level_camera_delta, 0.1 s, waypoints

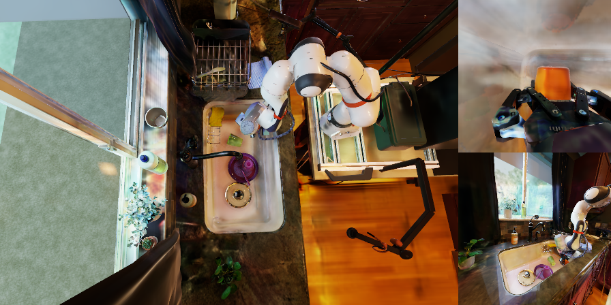R 148 1409 489, 18 92 34, 8 33 -94, 68. Camera 1233, 0 98 22, 100 0 0

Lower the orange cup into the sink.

R489507500501497502460
